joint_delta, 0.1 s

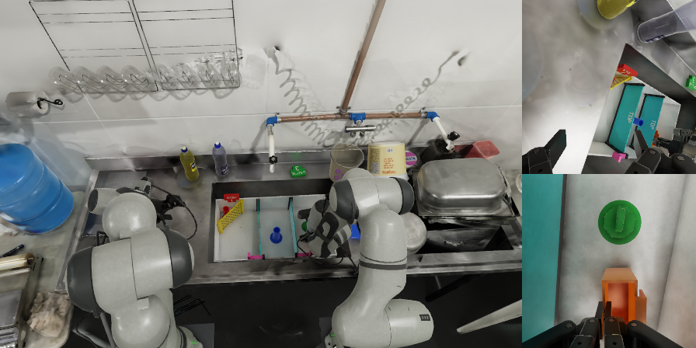R joints 1 46 0 -135 -35 181 27, 426 -248 -144, 0 0 -100, 14 -99 0, 4. L joints 85 -15 -71 -148 -71 128 43, 461 313 164, 31 -51 -80, 32 -74 60, 79. Camera -122 16 1250, 56 -3 -83, -5 -100 0

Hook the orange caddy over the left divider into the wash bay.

R482416527449500464504496 L500500500500500500500501
